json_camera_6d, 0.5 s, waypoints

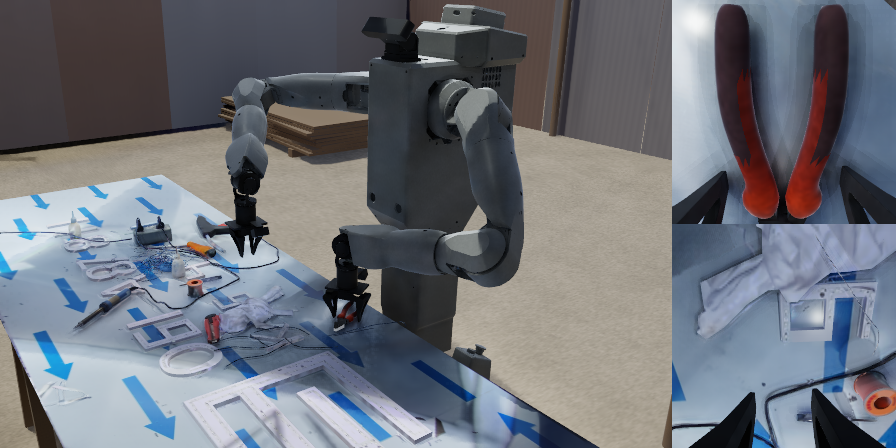R -253 79 1929, -1 94 33, -85 17 -50, 34. L 30 248 1842, 0 94 34, 92 13 -37, 69. Base. Head 0 54. Camera 877, 0 -94 -34
{"right": {"position": [-0.253, 0.079, 1.929], "rotation": [0.528, 0.285, -0.800, -0.850, 0.169, -0.500], "gripper": 0.034}, "left": {"position": [0.030, 0.248, 1.842], "rotation": [0.387, -0.315, 0.867, 0.922, 0.129, -0.365], "gripper": 0.069}, "base": [0.000, 0.000, 0.000], "head": [0.000, 0.940]}

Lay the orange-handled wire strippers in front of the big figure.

{"right": {"position": [-0.253, 0.080, 1.929], "rotation": [0.530, 0.284, -0.799, -0.848, 0.170, -0.502], "gripper": 0.034}, "left": {"position": [0.029, 0.249, 1.843], "rotation": [0.398, -0.314, 0.862, 0.917, 0.140, -0.372], "gripper": 0.014}, "base": [0.000, 0.000, 0.001], "head": [0.000, 0.940]}
